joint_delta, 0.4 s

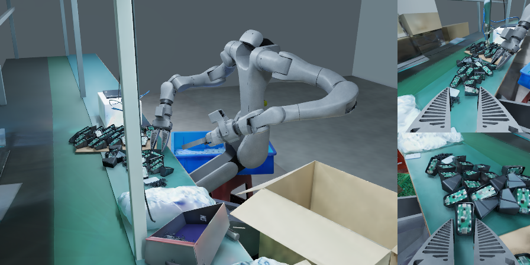R joints -109 -56 10 -127 21 -44 47, 410 -199 24, 35 54 -76, 84 -54 0, 45. L joints 158 54 -44 -144 -39 12 -25, 359 155 172, 60 -66 -46, -78 -61 -13, 63. Camera 883 1682 818, -33 -88 -34, -94 35 0

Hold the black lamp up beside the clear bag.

R504500496501499501499499 L500500500500500500500501
